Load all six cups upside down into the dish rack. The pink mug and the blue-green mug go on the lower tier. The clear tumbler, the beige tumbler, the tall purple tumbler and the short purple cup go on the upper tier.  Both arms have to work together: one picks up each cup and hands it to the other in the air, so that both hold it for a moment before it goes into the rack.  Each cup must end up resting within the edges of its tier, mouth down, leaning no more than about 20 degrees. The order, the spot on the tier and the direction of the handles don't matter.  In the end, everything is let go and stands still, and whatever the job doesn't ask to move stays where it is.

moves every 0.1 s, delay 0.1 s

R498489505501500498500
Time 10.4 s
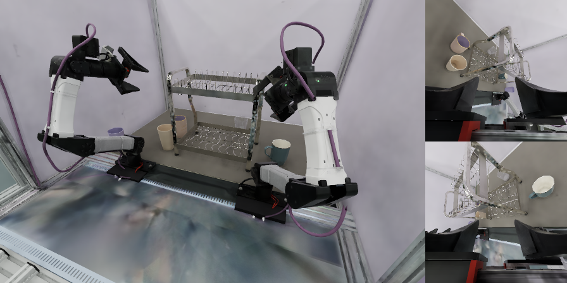C531 R545560414501540591565569469092 L427547453556525579558420485092

R497477511502500495500
R497465519504499493500
R497456526506497490500
R495455529507494489500
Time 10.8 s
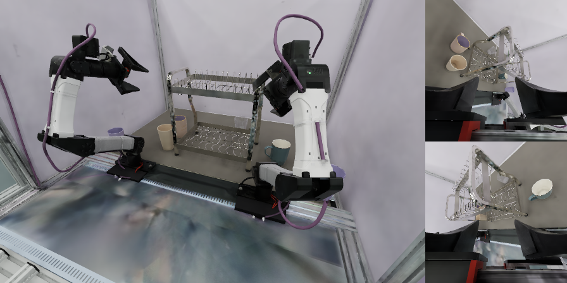C531 R545555417505541591566567466092 L427547453556525579558420485092

R499455533509493488500
R502455536510491488500
R501456538511487487500
R501464529510490489500
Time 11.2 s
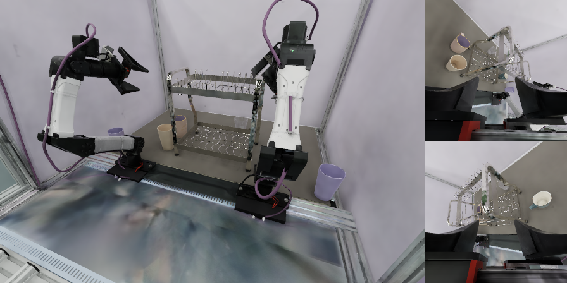C531 R546546426507539592570563468092 L427547453556525579558420485092

R509467529511491489500
R516469530512491489500
R521466535513490488500
R507471529511485489500
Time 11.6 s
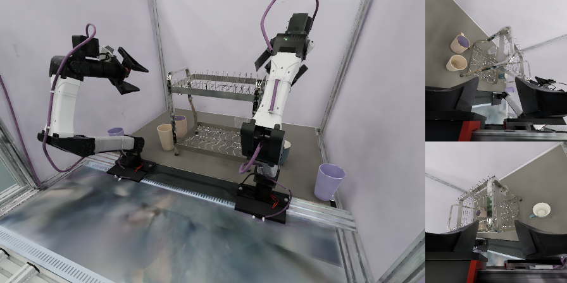C531 R552541435509536593574560470092 L427547453556525579558420485092

R507475529511482489500
R515477527512484488500
R522476528514486487500
R525482531513484487500
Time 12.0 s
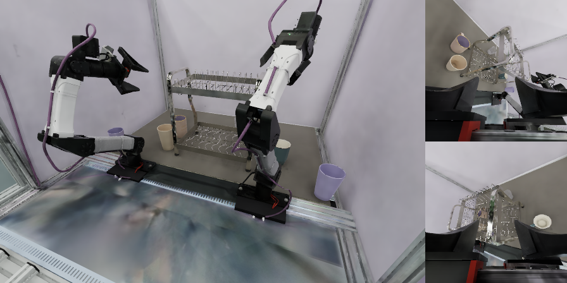C531 R557538445499532595578559481092 L427547453556525579558420485092

R527487532512483487500
R529492531512483487500
R520494523510486489500
R519499522510486489500
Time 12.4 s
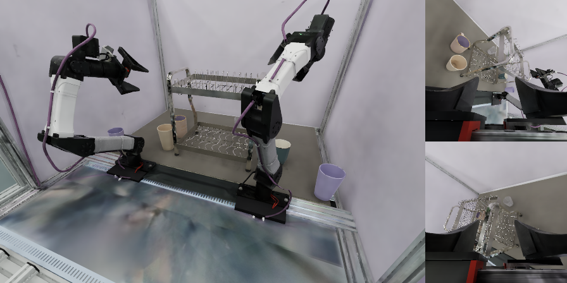C531 R566538455489527596583556494092 L427547453556525579558420485092

R520504522509486489500
R524506525510485488500
R521505521509488490500
R520511522508488490500
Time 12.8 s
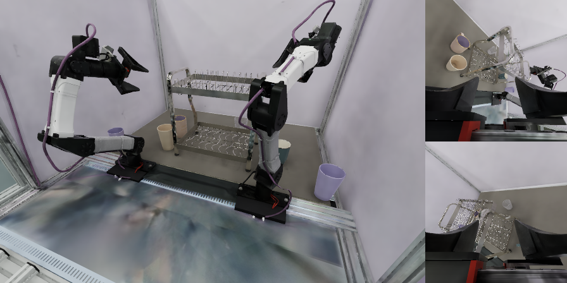C531 R573541462479523595585553506092 L427547453556525579558420485092

R517513522509487490500
R518516526510486489500
R515514521508488491500
R511517523508488491500
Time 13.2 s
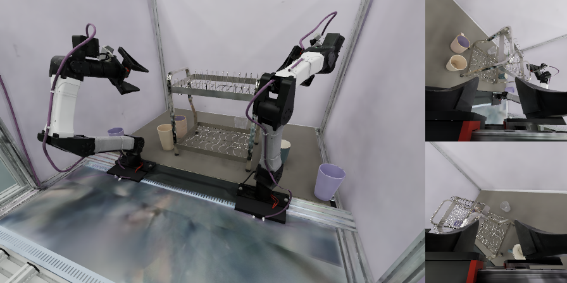C531 R579548470471521593586549516092 L427547453556525579558420485092

R507517523509487489500
R507522527510486489500
R505518523508488491500
R504521523508488491500
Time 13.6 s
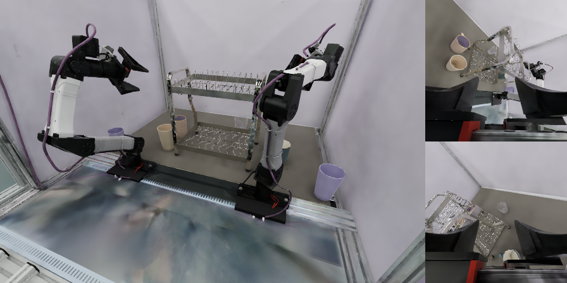C531 R583556477463519591586544525092 L427547453556525579558420485092

R501521524509488490500
R499525528510486490500
R499521522509488492500
R499522522509489492500
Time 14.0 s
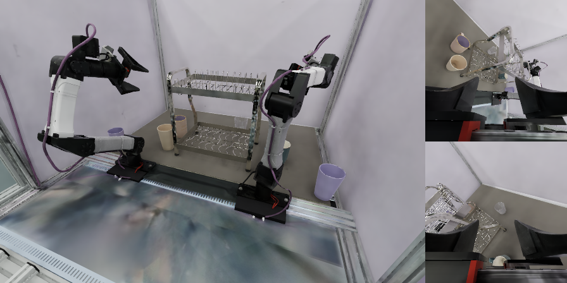C531 R584564484455518588585539535092 L427547453556525579558420485092

R498522522510488492500
R496525527510487491500
R496521522508489493500
R496524522508489493500
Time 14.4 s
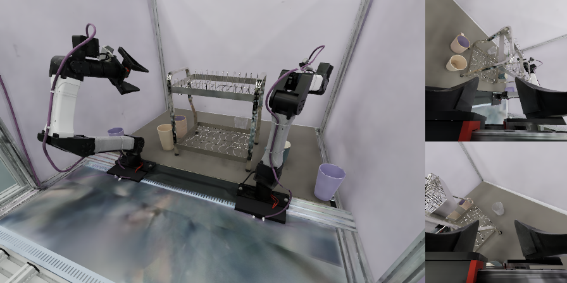C531 R584573492448516584583534544092 L427547453556525579558420485092

R494522521510489492500
R493527525511487492500
R493522520509489494500
R493524520509490494500
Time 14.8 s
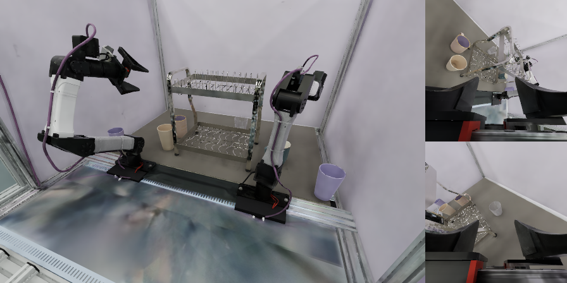C531 R583583499442515580580529553092 L427547453556525579558420485092

R492522520510490493500
R490526524512488492500
R491523519509489494500
R491524519509490494500
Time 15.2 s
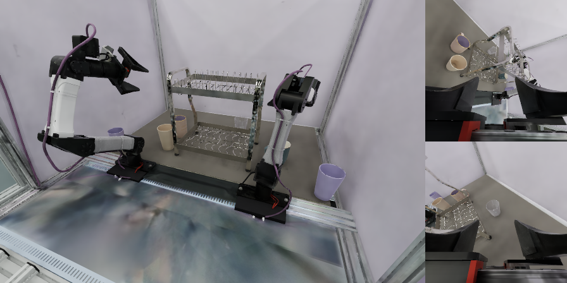C531 R581593505436514576576524560092 L427547453556525579558420485092

R491519520511490493500
R489519524514489492500
R490512520513490494500
R489514520512490494500
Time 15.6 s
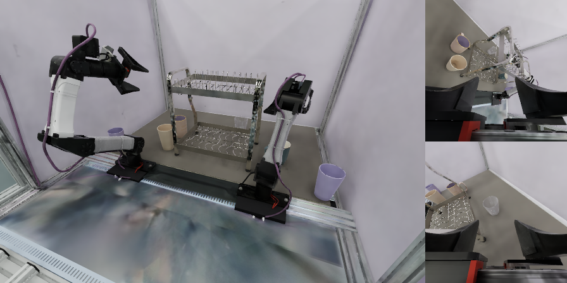C531 R578604511431514571572521566092 L427547453556525579558420485092

R489514519513490494500
R486519522514488493500
R487514518512490494500
R484516515512490495500
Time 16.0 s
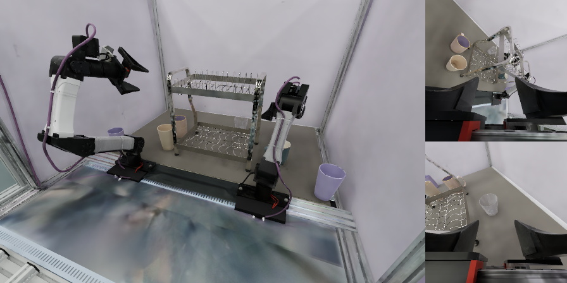C531 R574614516426512566567515572092 L427547453556525579558420485092

R482515513512490495500
R481517513513490495500
R481517511511491496500
R482512510510491496500
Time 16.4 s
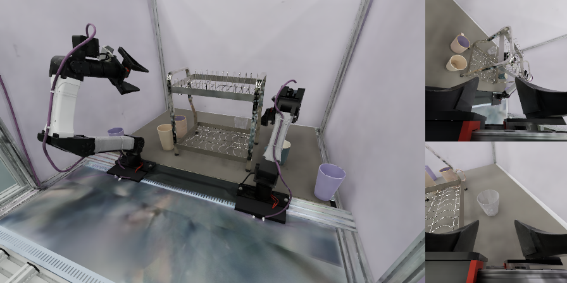C531 R569622519422511561562510577092 L427547453556525579558420485092

R485505508509492497500
R486503506508493497500
R487502506507493498500
R489500505507494498500
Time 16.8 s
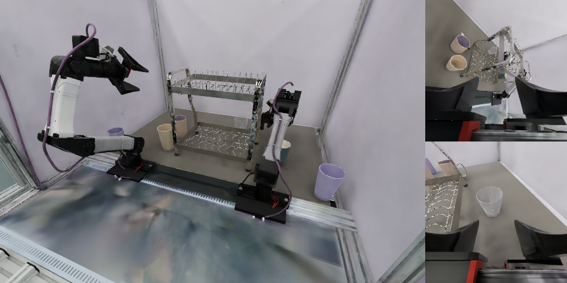C531 R564628521419511558559506581092 L427547453556525579558420485092

R491499505506494499500
R492498504506495499500
R492498505506495499500
R491498505505495499500
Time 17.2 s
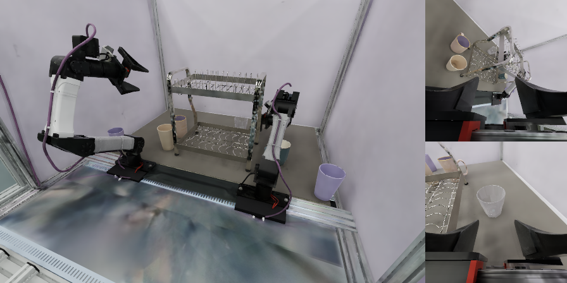C531 R562630521418511556557505582092 L427547453556525579558420485092

R492498504505495499500
R495496504505496500500
R497494502504496500500
R498493502504497500500
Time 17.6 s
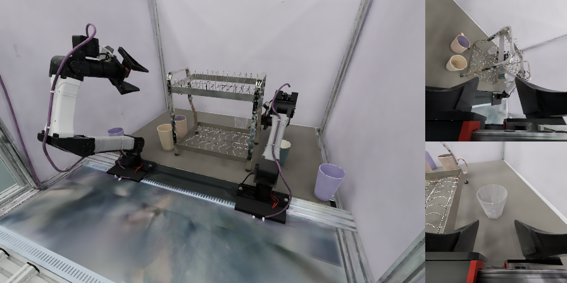C531 R560631522417511555555503583092 L427547453556525579558420485092

R498493502503497501500
R498493501503497501500
R498494502503497500500
R499495501503498500500
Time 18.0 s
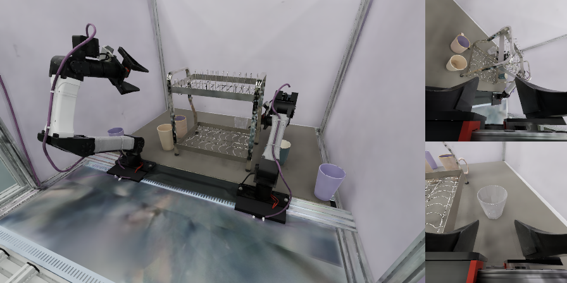C531 R560631522416510554554502584092 L427547453556525579558420485092

R499497501
R498501499
R499501499
R499502499
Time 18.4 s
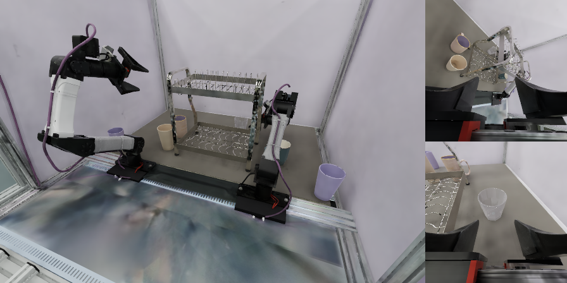C531 R560629523415509552553499585092 L427547453556525579558420485092

R500502499
R500502499
R500502499
R500502499
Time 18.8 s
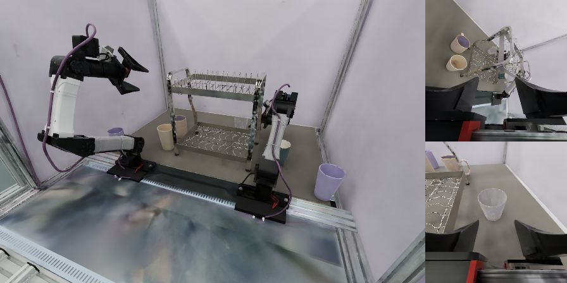C531 R559629523415509552553499585092 L427547453556525579558420485092

R500503498
R500503498
R492504503498498501500
R484505507497496501500
R476505511498494500500
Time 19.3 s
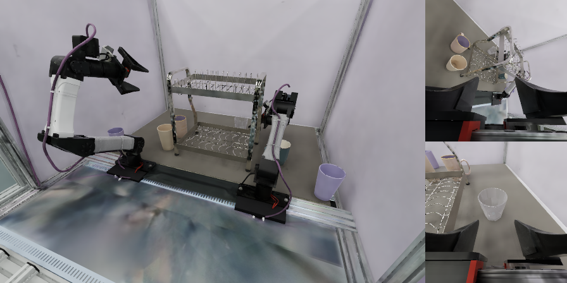C531 R559630523415509552552499585092 L427547453556525579558420485092

R472502514498492500500
R475498513500493500500
R480496511501494499500
R485497508501495500500
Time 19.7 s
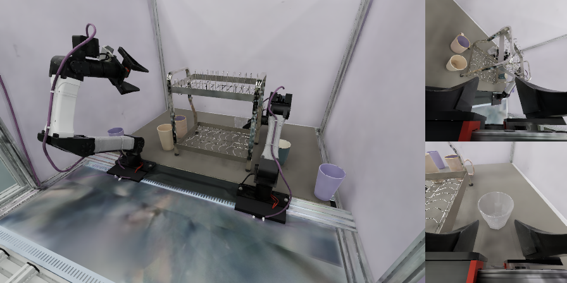C531 R550632526411509545545502589092 L427547453556525579558420485092

R487497508501496500500
R492496506501497500500
R491496505501497500500
R492494506502497500500
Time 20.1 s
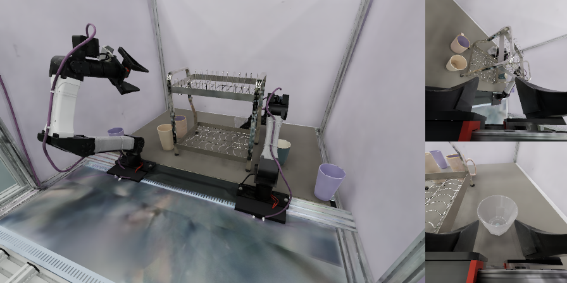C531 R545633528410510542542503591092 L427547453556525579558420485092

R492494507502497499500
R494494506502497499500
R494494505502497500500
R494495504502497500500
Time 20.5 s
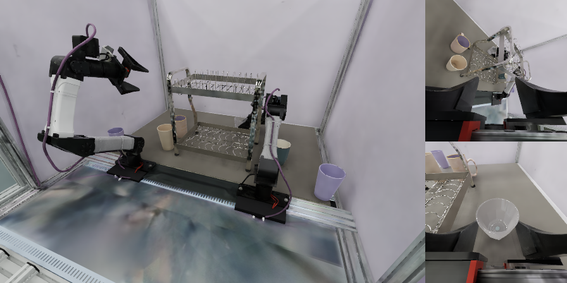C531 R543633529409510540540502592092 L427547453556525579558420485092

R493496504501497500500
R493496505501497500500
R495494504
R498494502
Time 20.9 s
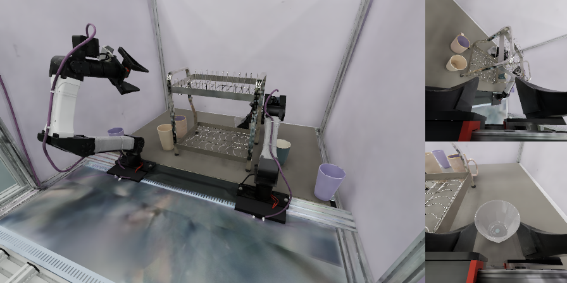C531 R541633530408510538538503592092 L427547453556525579558420485092

R500494502
R501494502
R501493502
R501494502
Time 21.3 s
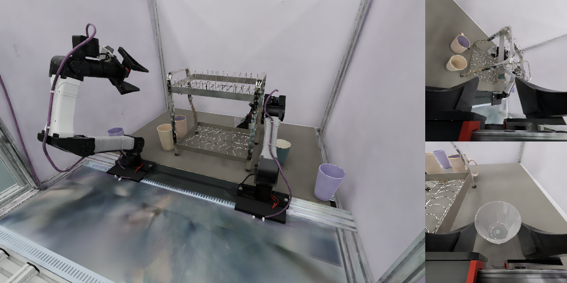C531 R540633530408510537538503593092 L427547453556525579558420485092

R501496501502499500460
R501499500501500500460
R501500500500500500460
R501501500500500500460
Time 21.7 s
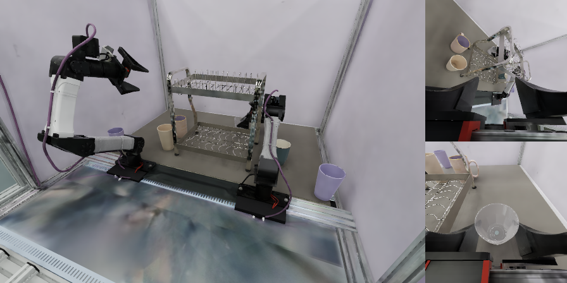C531 R540632530407509537537501593080 L427547453556525579558420485092

R501500500500500500460
hold
hold
hold
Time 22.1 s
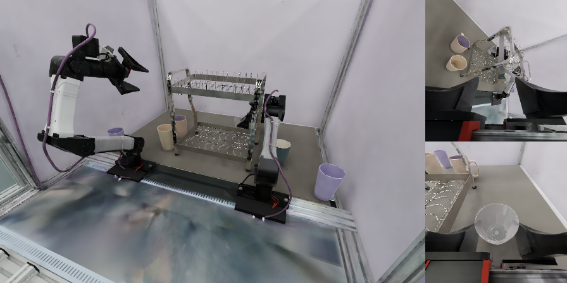C531 R540632530407509537537501593080 L427547453556525579558420485092

hold
R502489499
R504478498500501500490
R510468496500503500490
R516458494501505500490
R523448492501506500490
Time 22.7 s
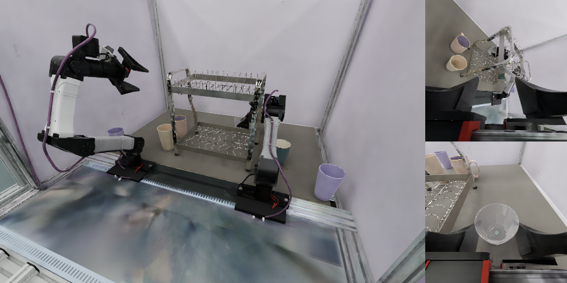C531 R540631530407510536537503593080 L427547453556525579558420485092

R529440491502508500490
R530436493500508501490
R528438492497507503490
R524442492495506504490
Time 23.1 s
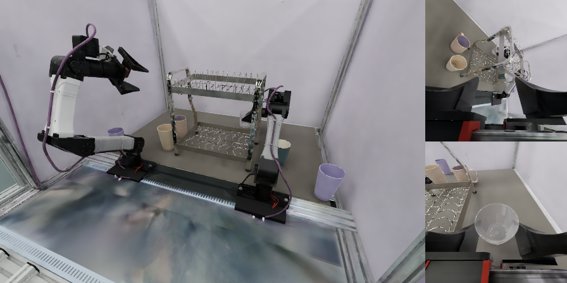C531 R548619528410509542543503590080 L427547453556525579558420485092

R520441493493505506490 L501498501502501501500
R519434493493504507490 L502495502505502502500
R518426493494504507490 L503493503507503503500
R513432493496503505490 L503493503508503503500
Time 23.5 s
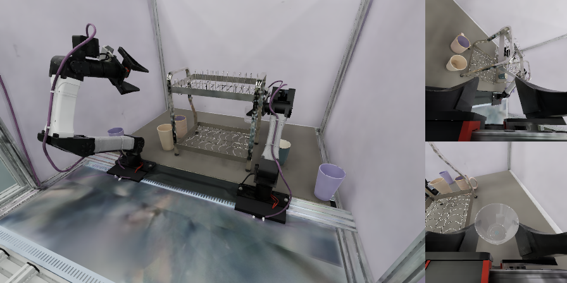C531 R555611528412508547547514587080 L427547453556525579558420484092

R511431492495503505490 L505489504511505504500
R509431491494503506490 L506487504514507505500
R509428490492503507490 L508483504516508506500
R508437490494503506490 L507485504514507505500
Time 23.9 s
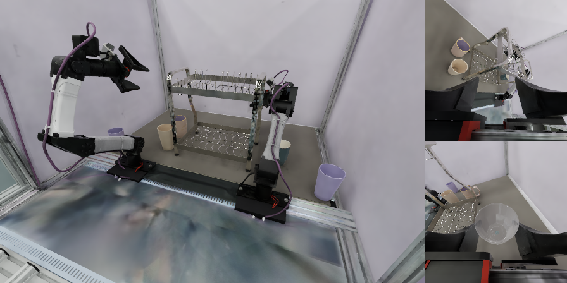C531 R559598528413506549549523584080 L427545454557521580560424477092

R508433489494503506490 L508484504516507506500
R506432487493504507490 L508483505516508506500
R506426487492504507490 L509482506518509507500
R505433488495504505490 L508484504515508506500
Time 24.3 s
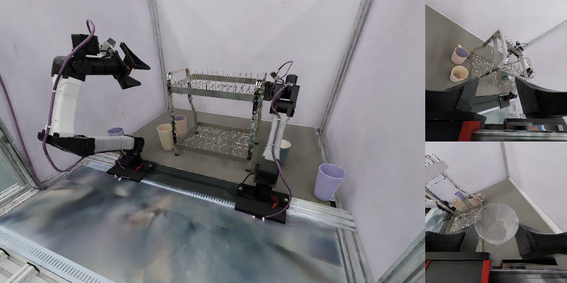C531 R561587527414505550549535580080 L429542455560515579562430465092

R504429488496504505490 L509484505516508506500
R502433485494504506490 L510483505516508506500
R502431485492505507490 L511482507518508507500
R502436487495504505490 L509485505515507506500
